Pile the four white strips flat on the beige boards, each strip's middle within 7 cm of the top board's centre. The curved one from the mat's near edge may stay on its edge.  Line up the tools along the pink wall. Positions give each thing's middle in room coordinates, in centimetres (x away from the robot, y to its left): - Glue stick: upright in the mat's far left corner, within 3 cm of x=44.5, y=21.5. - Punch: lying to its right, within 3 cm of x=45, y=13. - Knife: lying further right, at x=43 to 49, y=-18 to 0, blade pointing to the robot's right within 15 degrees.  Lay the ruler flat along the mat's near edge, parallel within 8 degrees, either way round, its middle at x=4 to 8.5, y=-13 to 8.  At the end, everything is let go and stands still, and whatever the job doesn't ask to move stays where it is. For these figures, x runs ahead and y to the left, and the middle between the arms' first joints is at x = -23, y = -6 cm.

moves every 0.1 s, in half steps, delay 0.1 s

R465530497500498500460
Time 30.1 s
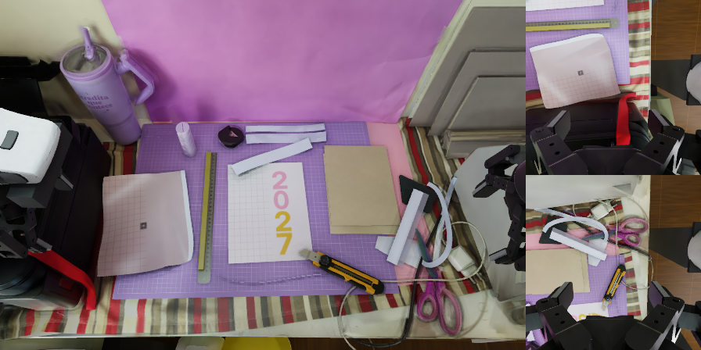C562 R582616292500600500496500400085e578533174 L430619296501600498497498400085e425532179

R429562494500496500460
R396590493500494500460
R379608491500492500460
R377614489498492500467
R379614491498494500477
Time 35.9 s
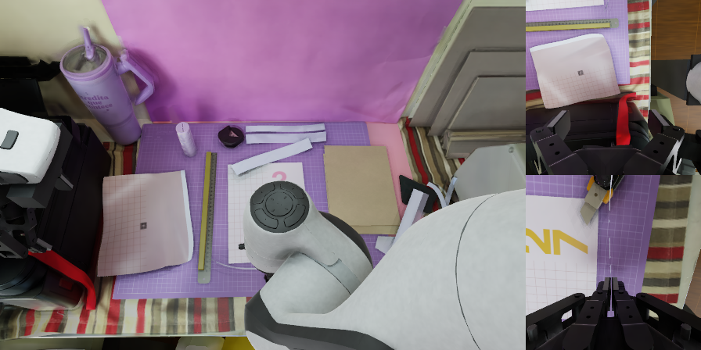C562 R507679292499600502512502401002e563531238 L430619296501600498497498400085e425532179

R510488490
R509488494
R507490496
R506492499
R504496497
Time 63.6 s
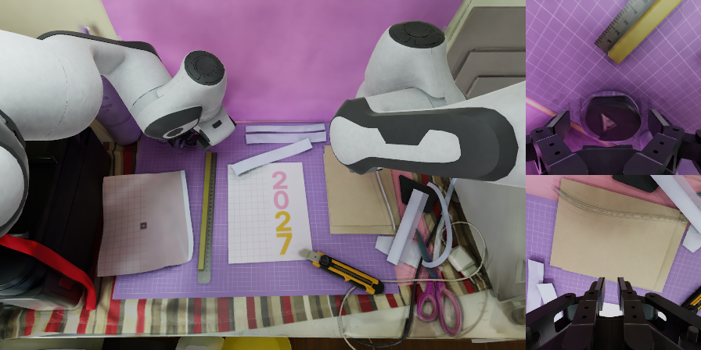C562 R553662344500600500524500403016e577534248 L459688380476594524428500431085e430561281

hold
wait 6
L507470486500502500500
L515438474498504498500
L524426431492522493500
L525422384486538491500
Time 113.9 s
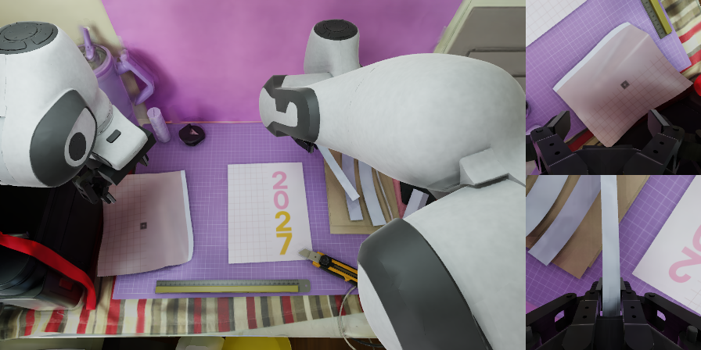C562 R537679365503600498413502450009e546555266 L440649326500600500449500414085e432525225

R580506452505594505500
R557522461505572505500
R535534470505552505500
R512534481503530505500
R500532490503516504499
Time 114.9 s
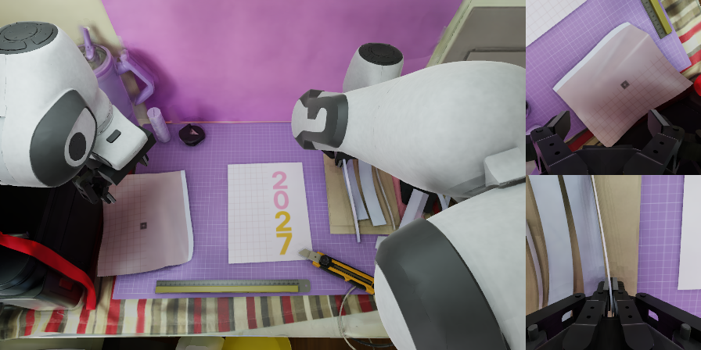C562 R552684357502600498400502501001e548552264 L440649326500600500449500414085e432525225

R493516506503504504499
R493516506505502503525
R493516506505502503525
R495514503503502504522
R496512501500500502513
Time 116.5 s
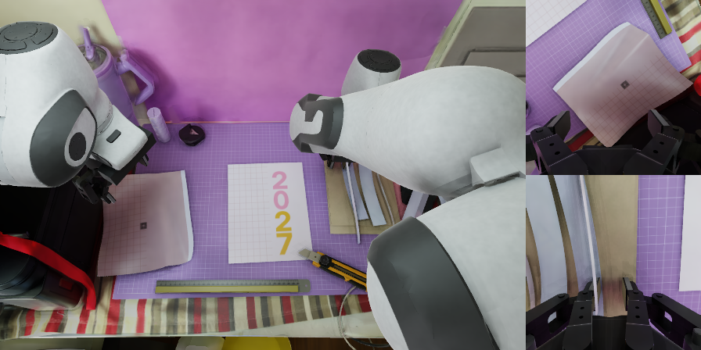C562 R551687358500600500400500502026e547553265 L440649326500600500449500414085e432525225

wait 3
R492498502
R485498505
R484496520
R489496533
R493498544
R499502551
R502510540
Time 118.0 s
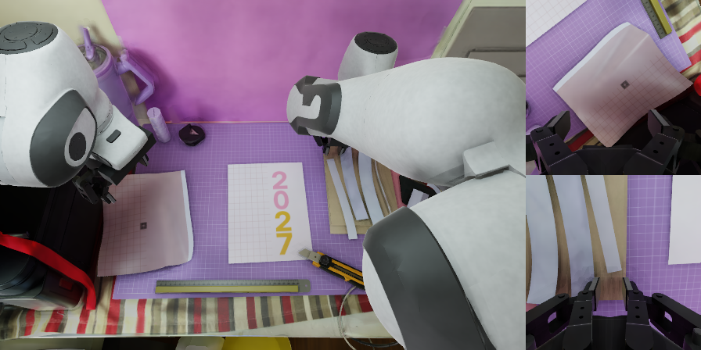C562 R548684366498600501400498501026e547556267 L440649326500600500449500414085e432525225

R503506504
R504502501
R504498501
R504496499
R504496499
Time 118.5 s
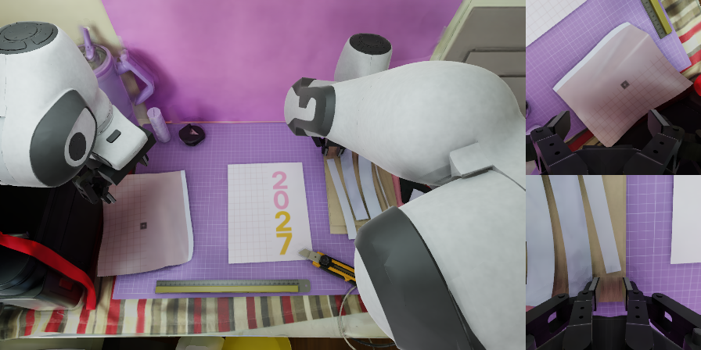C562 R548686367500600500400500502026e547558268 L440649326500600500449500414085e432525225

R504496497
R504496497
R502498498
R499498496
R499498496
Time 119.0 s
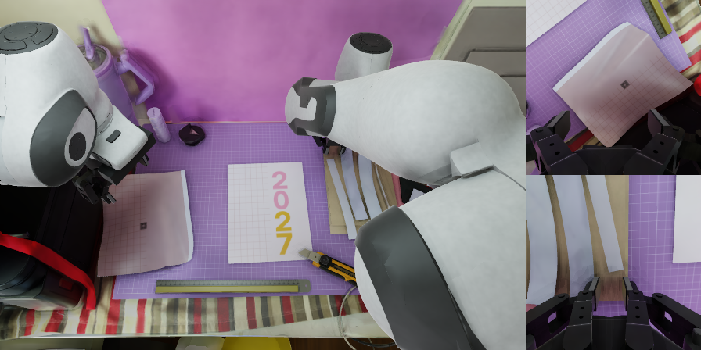C562 R548686367500600500400500502026e547558268 L440649326500600500449500414085e432525225

R499498496
R499498496
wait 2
R501498484500488502500
R500496469500476502500
R497496458500466502500
R496494450500460502500
R494492462503470504500
R493492475505480503500
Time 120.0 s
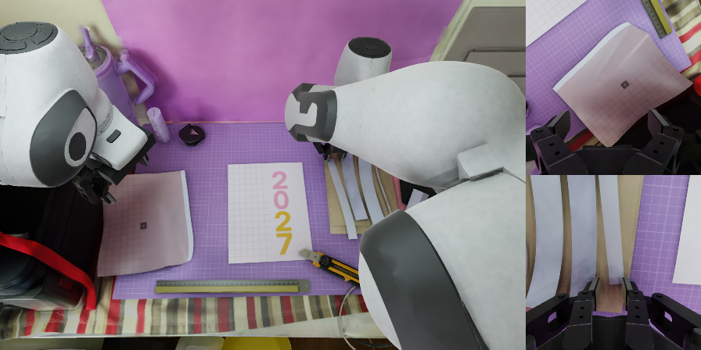C562 R549686362501600498401501488026e547556267 L440649326500600500449500414085e432525225

R495502487505488503500
R496512493505492503500
R497518496505494503500
R498518498505496503500
R498516502505496503500
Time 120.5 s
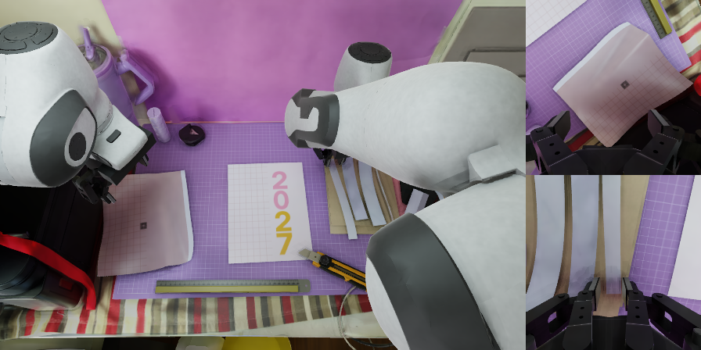C562 R548686360501600497401501483026e547554266 L440649326500600500449500414085e432525225

R499512504507496503500
R499510506507496503500
R499510506507496503500
R497510505505496503500
R498508502
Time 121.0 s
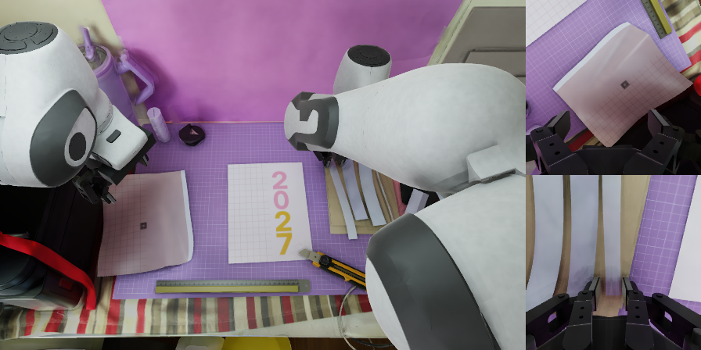C562 R548687360501600498402501482026e547555266 L440649326500600500449500414085e432525225

R498506502
hold
hold
hold
hold
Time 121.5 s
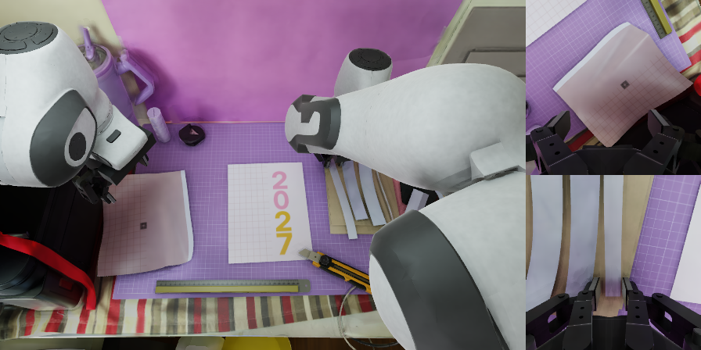C562 R548688360501600500402501481026e548555266 L440649326500600500449500414085e432525225

R496500501500502502474
R496498501500500502474
R496498499500500500477
R498500498500500500484
R498500498500500500484
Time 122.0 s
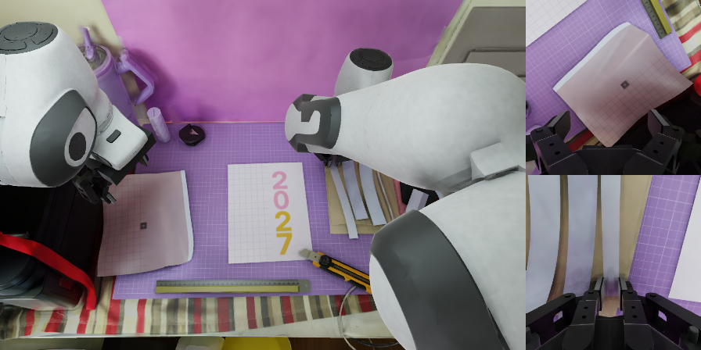C562 R548688360500600500402500481017e548555266 L440649326500600500449500414085e432525225

R498500498500500500484
R498492498
R498486498
R498480498
R498474498
R500476498
R499478496
R501484494
R503486493
R504488491
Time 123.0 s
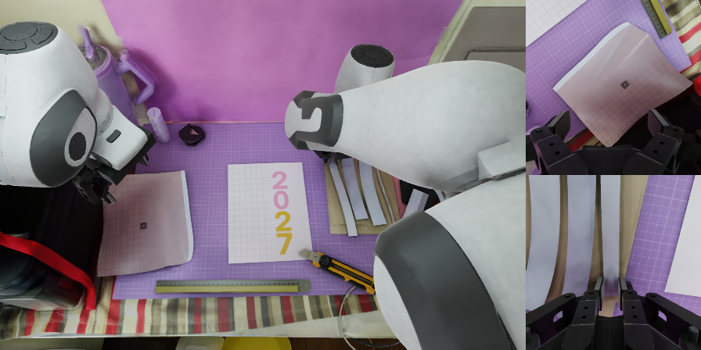C562 R547686361499600501402499481017e549554266 L440649326500600500449500414085e432525225

R504488491
R504490491
R504492491
R503494493
R503496495
hold
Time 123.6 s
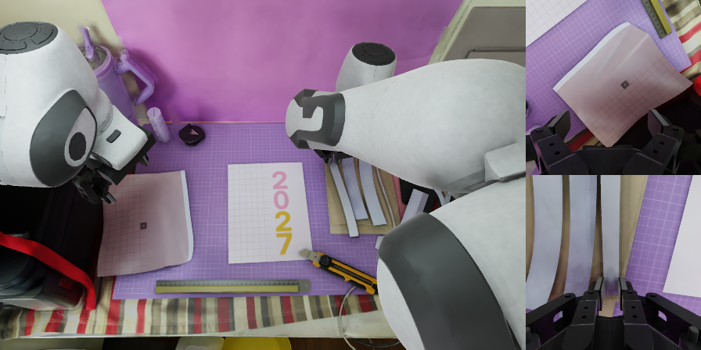C562 R547685360499600500402499481017e549553265 L440649326500600500449500414085e432525225

hold
hold
hold
hold
R499502515500504500490
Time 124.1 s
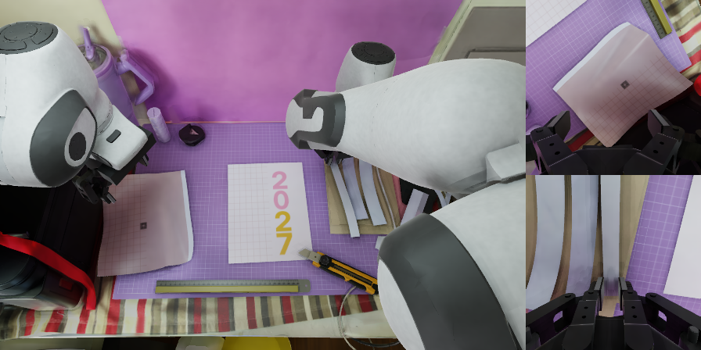C562 R548684360500600500402500481017e549553265 L440649326500600500449500414085e432525225

R500502527500506500490
R500500541500510500490
R501502553500510500490
R502508559500510500490
R502516559500508500490
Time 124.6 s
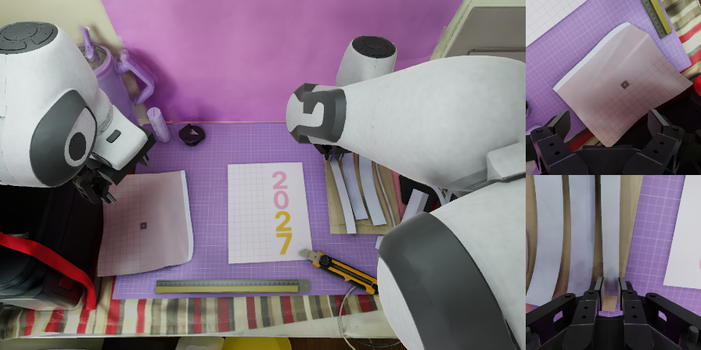C562 R548683362500600500401500486017e549553265 L440649326500600500449500414085e432525225

R503522551500506500490
R500526541
R498528531
R495530526
R495526524
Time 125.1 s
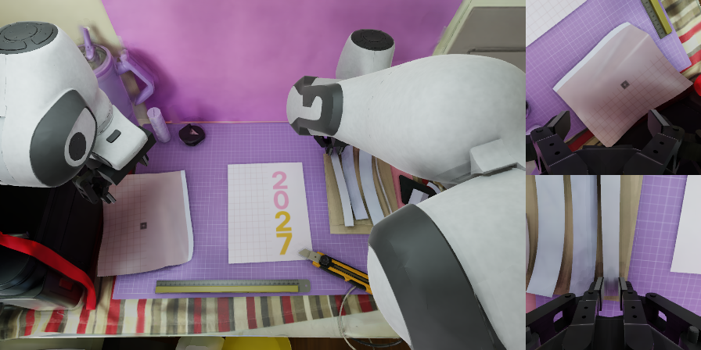C562 R549684366501600500401501488017e548556268 L440649326500600500449500414085e432525225

R493520524
R493516524
R493514524
R493514524500502502514
R492514522500502502510
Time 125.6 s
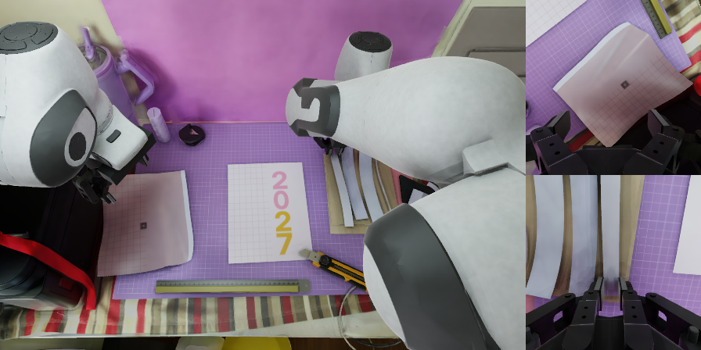C562 R549685367501600499401501488017e548557268 L440649326500600500449500414085e432525225

R494514520500502502510
R495512513
R495508507
R496502503
hold
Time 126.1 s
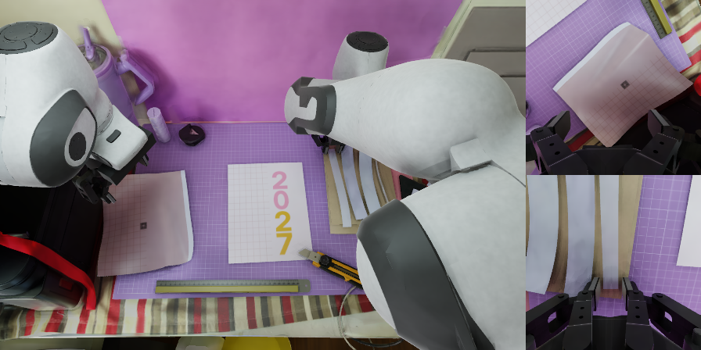C562 R548687369501600500401501489026e548560270 L440649326500600500449500414085e432525225

R498494498
R500496498
R501496496
R501496496
R501496496
R501496496
R501496496
R501496496
R501496496
R501496496
R501498496
R501498496
R501500496
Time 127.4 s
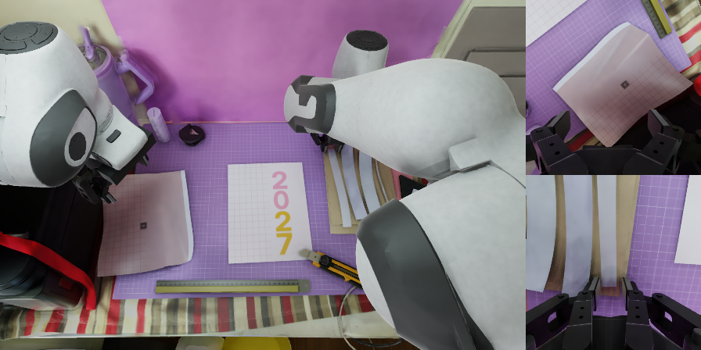C562 R548687370500600500401500490026e548560271 L440649326500600500449500414085e432525225

R503500495
R501500496
hold
hold
hold
hold
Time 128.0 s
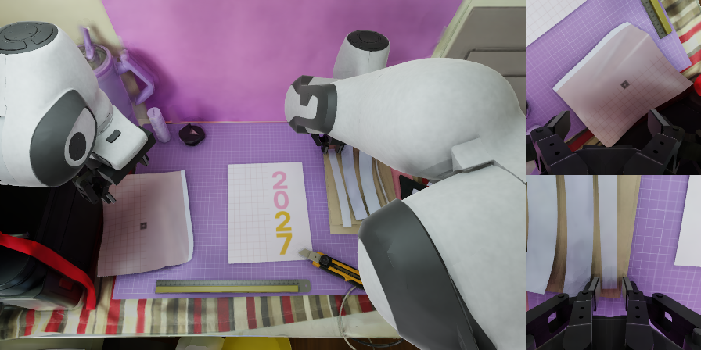C562 R548687369500600499401500489026e548559270 L440649326500600500449500414085e432525225

R499472496500492500500
R500442492500486500500
R499436476500462500527
R502440461500442498527
R502462440500420498524
R501480426500404498515
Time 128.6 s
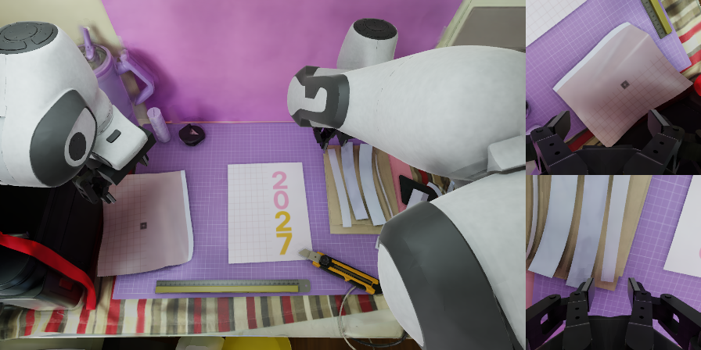C562 R547679367499600500405499469043e550554267 L440649326500600500449500414085e432525225

R500494420502394498507
R500498424504390497500
R503496426504388499500
R503494428504388499500
R504492430506388499500
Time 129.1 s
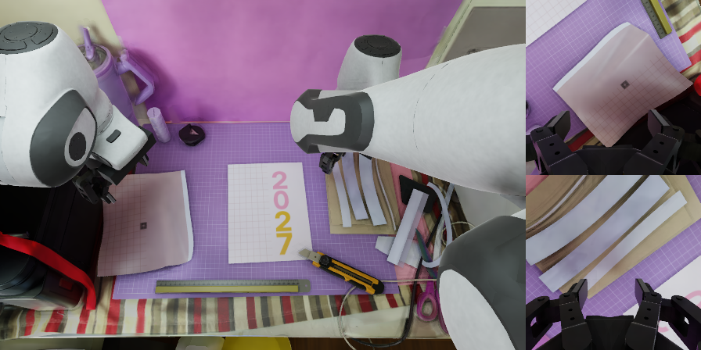C562 R546678353499600497445498416054e556545260 L440649326500600500449500414085e432525225

R504492432506388499500
R502492432506388501500
R500492433506388501500
R500494433506386501500
R502494432506386499500
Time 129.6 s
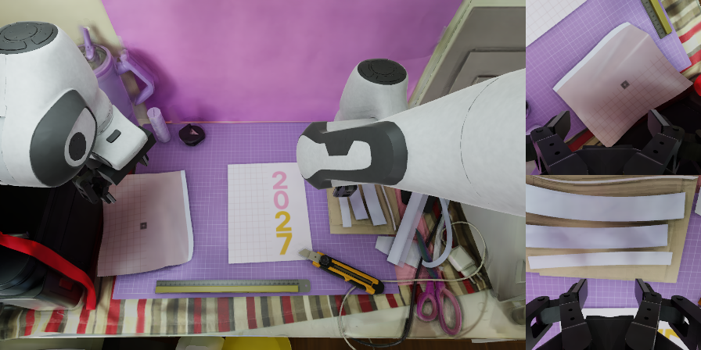C562 R546677339499600498514498401054e562539253 L440649326500600500449500414085e432525225

R502494432506386499500
R500494434506386501500
R500492434506386501500
R501492436506386501500
R501492436506388501500
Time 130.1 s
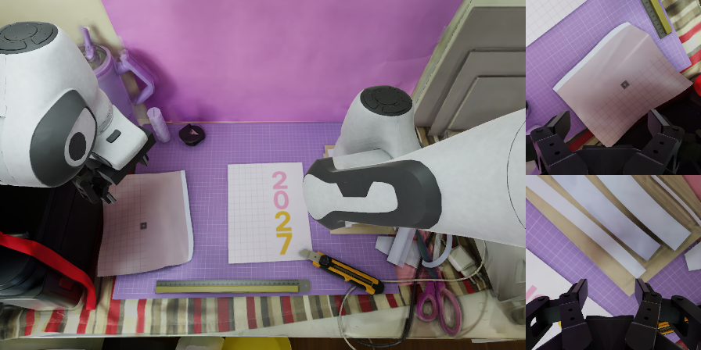C562 R545677326500600497577499436054e566534247 L440649326500600500449500414085e432525225

R501494436506388501500
R501494436506388501500
R501494436506386501500
R501494436506386501500
R501494436506386501500
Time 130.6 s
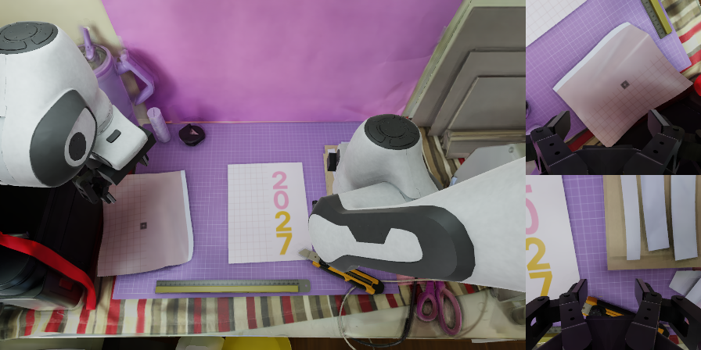C562 R544677312499600497600501504054e569530239 L440649326500600500449500414085e432525225

R501494438508388500500
R499494439508388500500
R501500445508398500500
R500504451506406501500
R500520459506418501500
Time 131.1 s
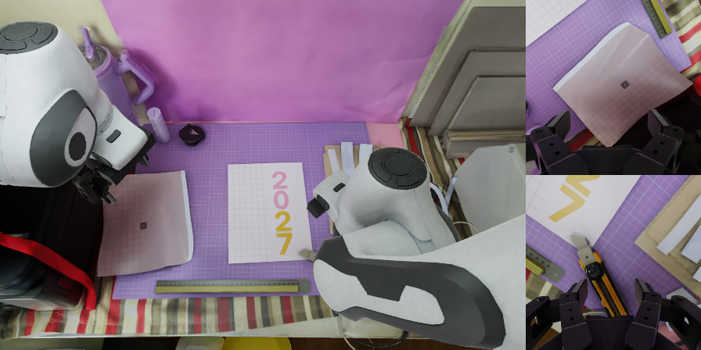C562 R544677299500600497574502567054e571527231 L440649326500600500449500414085e432525225

R499534465506428501500
R498530480506452501500
R495522495504472499500
R493514506504486499500
R490510512504492501500
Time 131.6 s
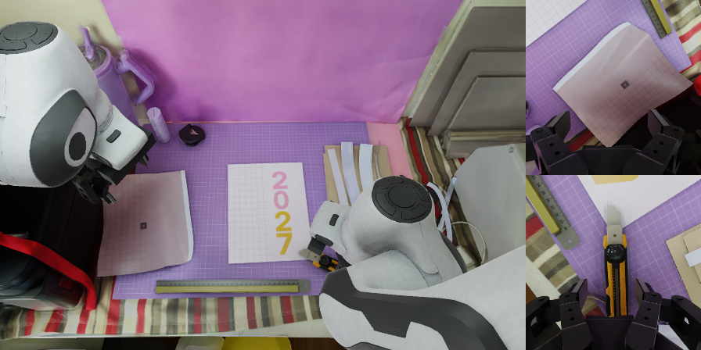C562 R545680292500600498547501588054e571527230 L440649326500600500449500414085e432525225

R491510514504496501500
R490510512
R494510509
R495510507
R497506507
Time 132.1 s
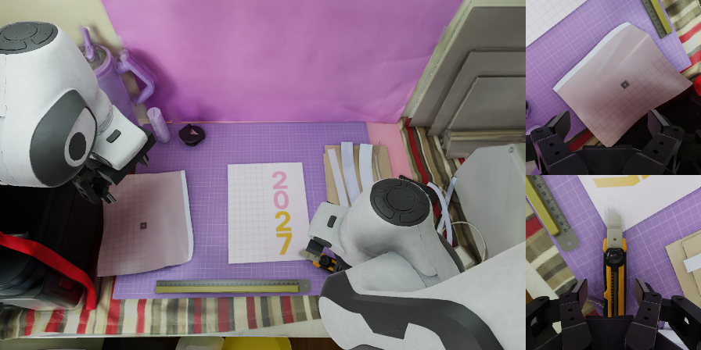C562 R544680293500600500544500590054e571527231 L440649326500600500449500414085e432525225

R497502507
R497498507
R497498507
R499498504
hold
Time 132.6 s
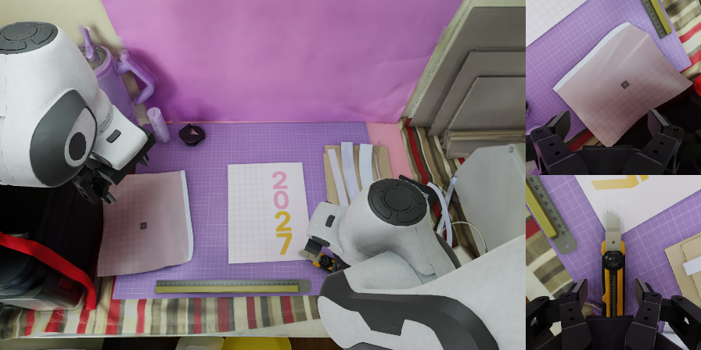C562 R544681294500600501544500590054e570528232 L440649326500600500449500414085e432525225

hold
hold
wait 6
R504514497
R507528496
R506534499
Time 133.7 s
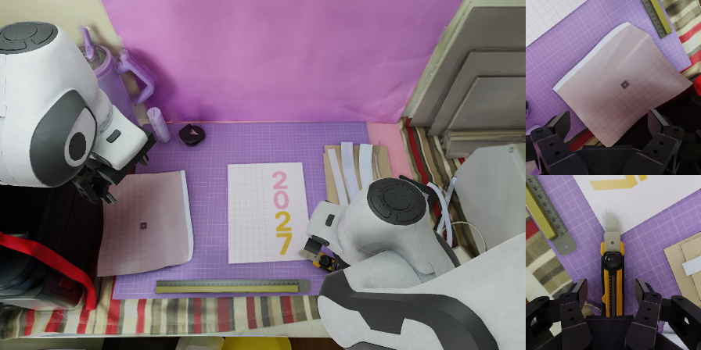C562 R544682294500600500545500589054e570528233 L440649326500600500449500414085e432525225

R504534501
R501532506
R500528508
R500520510
R501512512
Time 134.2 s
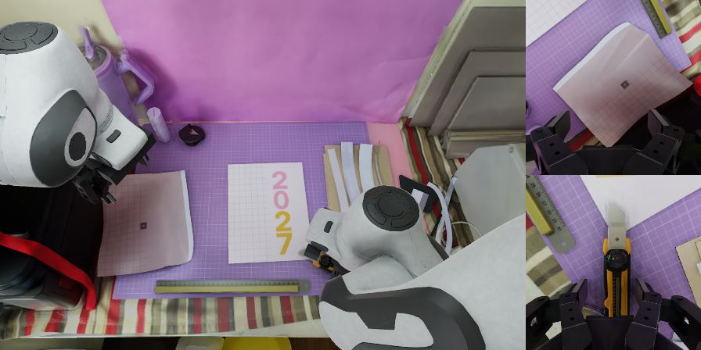C562 R545687293501600499544501590054e569530238 L440649326500600500449500414085e432525225

R501506512
R501502512
R500500510504500501460
R500500510504500501460
R499502506502500502460
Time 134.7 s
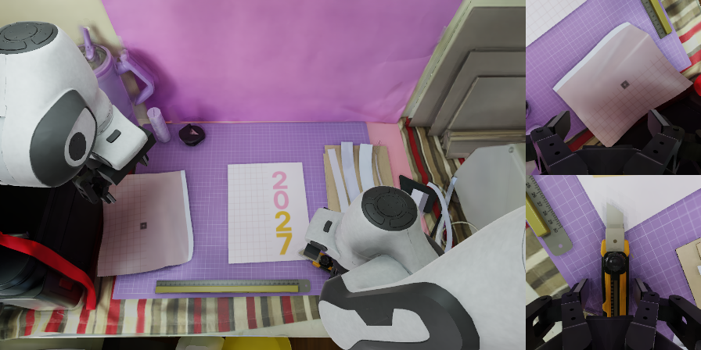C562 R544688293500600499545501590051e569530240 L440649326500600500449500414085e432525225

R498502502502500500460
R496502501500498500468
R496502501500498500471
R498492498500500500471
R500480498500500500471
